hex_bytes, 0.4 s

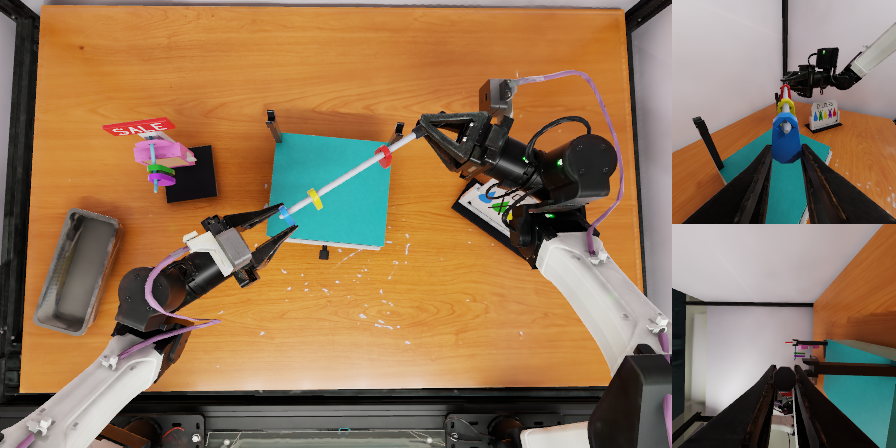R 131 540 176, -91 0 42, 0 100 -1, 15. L -64 569 52, 84 1 54, 54 -1 -84, 27. Camera 755, 2 100 8, 100 -2 0

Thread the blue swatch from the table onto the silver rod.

800800800800800800FFF7FA808886800800800C21
